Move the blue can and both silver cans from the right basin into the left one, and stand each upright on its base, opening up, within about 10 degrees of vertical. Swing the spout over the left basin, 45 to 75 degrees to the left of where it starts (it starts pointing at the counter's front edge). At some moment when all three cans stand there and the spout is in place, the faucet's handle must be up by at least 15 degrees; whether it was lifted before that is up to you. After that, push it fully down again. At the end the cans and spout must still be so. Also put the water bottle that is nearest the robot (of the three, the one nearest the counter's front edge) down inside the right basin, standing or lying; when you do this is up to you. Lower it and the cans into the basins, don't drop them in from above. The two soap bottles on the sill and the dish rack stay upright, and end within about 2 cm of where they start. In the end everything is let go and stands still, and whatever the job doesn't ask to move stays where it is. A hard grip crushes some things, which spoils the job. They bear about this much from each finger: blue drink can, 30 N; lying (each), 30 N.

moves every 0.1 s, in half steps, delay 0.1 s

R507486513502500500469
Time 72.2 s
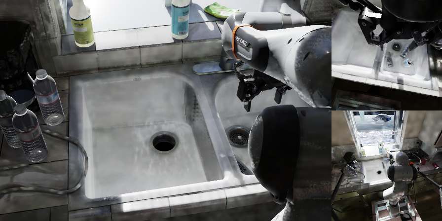C545 R566689437503600493405500468087e554598324

R514474529502500500469
R522444574516502503471
R529420618529504506481
R523422661541508513491
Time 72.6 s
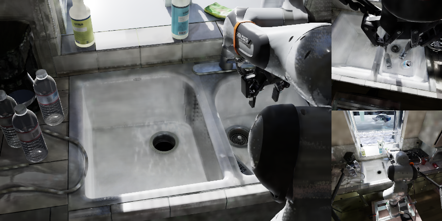C545 R567685441503600497405502469061e554598325

R513434686550508518500
R508462672539506517500
R506482648527504512500
R505492612515502507500
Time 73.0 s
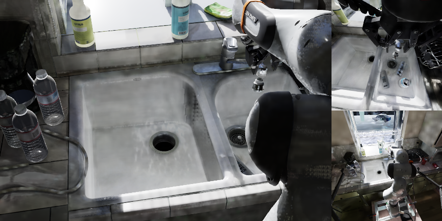C545 R568675464495598520403501474056e554598332

R505494584506500504500
R504494556
R505492538
R504492524
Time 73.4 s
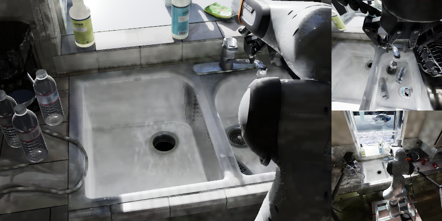C545 R569676474494597524403500476056e553599340

R503492516
R503492512
R503492510
R503494510
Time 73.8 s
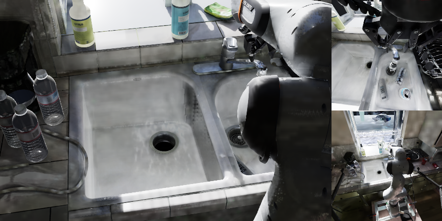C545 R569675476494597525403500475056e553600341

R500498506
hold
hold
hold
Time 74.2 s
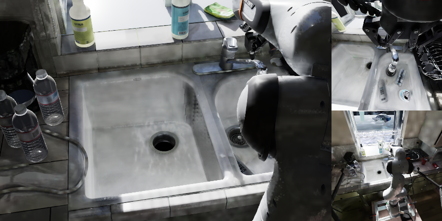C545 R569675477493597525403500475056e553600342

R500498496
hold
hold
hold
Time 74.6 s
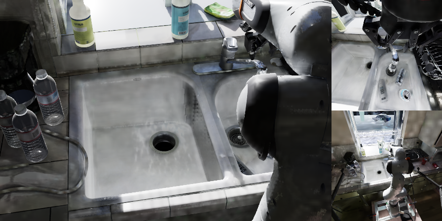C545 R569675477493597524403500474056e553600343

hold
R500512498
R500524498
R500546498
R500564498
R500566500
R500560502
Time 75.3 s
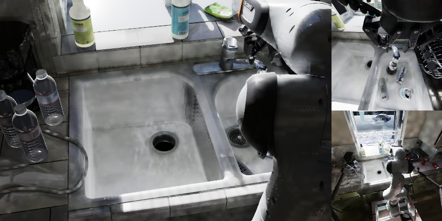C545 R569680476493597523403499474056e553600344

R488540501506504498480
R476522498506510500480
R443508494506522500483
R415502489506534498493
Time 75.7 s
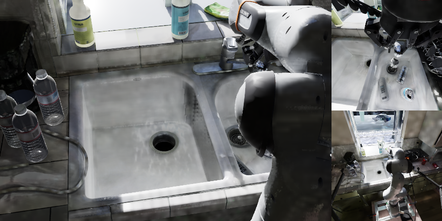C545 R568686476493597522403498476040e552601345

R383498489506546496500
R359496491506552496500
R346494506508558497500
R345494522508562497500
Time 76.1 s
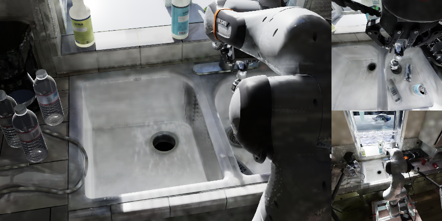C545 R551686476498597522400499497036e550600344

R357494541508564497500
R369496563506564496500
R390500577504558496500
R404504586502554496500
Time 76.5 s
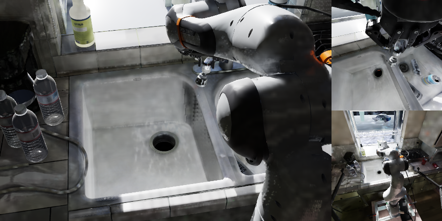C545 R528684480505597524403499526036e545602348

R432504580502544496500
R453504568502534496500
R476502550502522496520
R491500533502514496520
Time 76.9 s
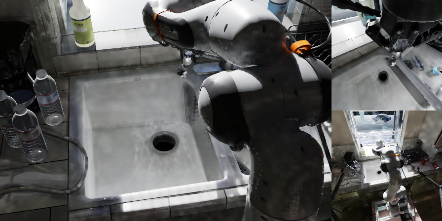C545 R517685489509597522410499544037e540606358

R498496520504508494518
R499496510504506494508
R500496506502506496500
R500496504502506496500
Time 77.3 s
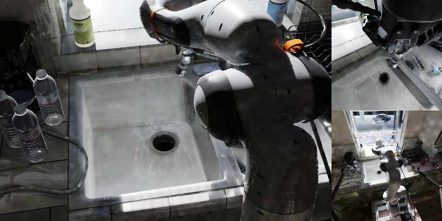C545 R516685492510597522412499547057e539608361

R498498504
hold
hold
hold
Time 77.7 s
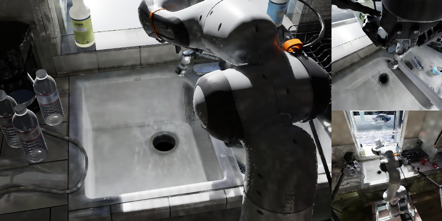C545 R516685492512597522413500549057e538608362

hold
R502488498
R502476498
R513452491
R525434486498502498500
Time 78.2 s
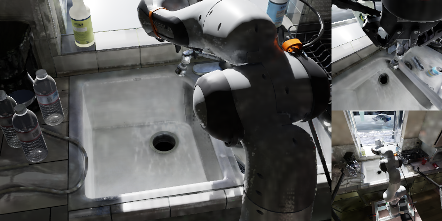C545 R516683492513597522413500549057e538608362

R563424463494508496500
R602420442492514495500
R642446421488522495500
R665472405486526495500
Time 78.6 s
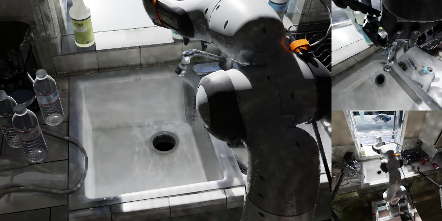C545 R525674489517597518416505554057e540607359

R672514396486530497500
R668548390486534501500
R654582389488536505531
R642602390489536511531
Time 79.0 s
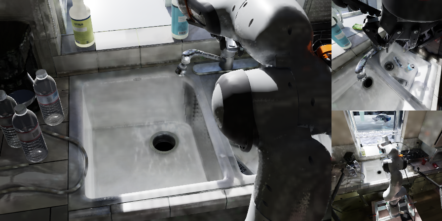C545 R552674477522597507427512567058e546604353

R627620402493532515529
R613632411500530520519
R600642420502526524510
R592648422504524524500
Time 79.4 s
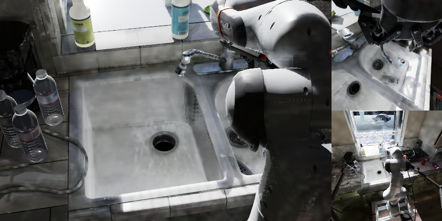C545 R574691465519598496440515578087e551602350

R586650427506518524500
R585652435506514524500
R584658441506510522500
R586664447505508518500
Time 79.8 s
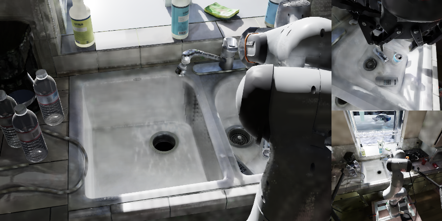C545 R590713455510599494449510585088e554603351

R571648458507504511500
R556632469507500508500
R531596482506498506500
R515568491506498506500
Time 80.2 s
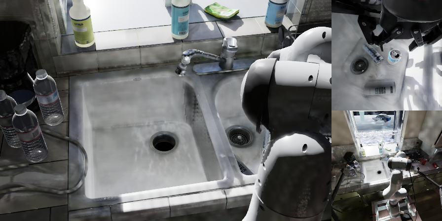C545 R601734448505600493451508587088e557607359

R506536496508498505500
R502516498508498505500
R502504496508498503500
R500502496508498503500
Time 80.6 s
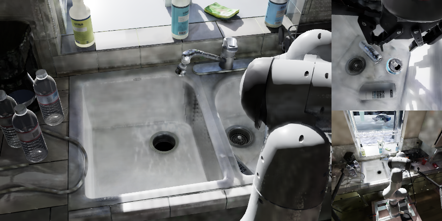C545 R603740448505600493451508587088e558609363

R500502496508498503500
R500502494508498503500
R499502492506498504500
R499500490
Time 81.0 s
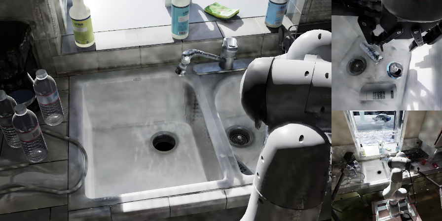C545 R603741448504600495451506587088e558609363

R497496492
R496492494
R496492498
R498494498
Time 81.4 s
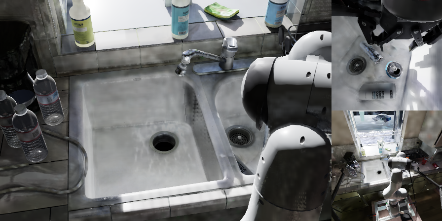C545 R603741447503600497450505587088e558608362

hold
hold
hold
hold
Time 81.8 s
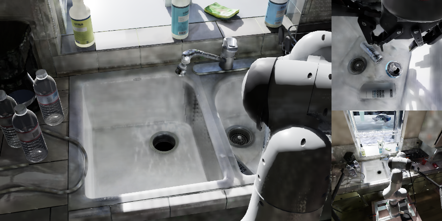C545 R603740447503600497450504587088e558608361

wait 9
R490494503
R480484502
R445482490
R414478477498502502500
R418512458
R435546445
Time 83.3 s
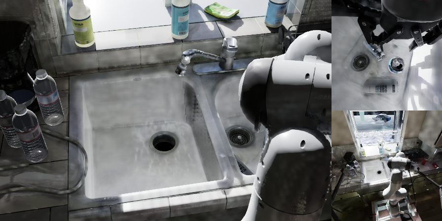C545 R596740447502600497449504586088e557607360

R466564451
R487570463
R494562480
R498554494
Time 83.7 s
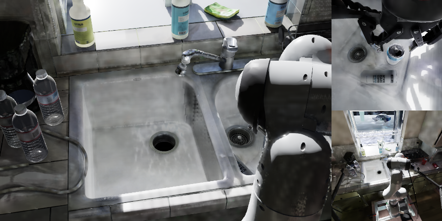C545 R590748440502600495449505586088e555607360

R498544502
R498534506
R500522506
R500512506
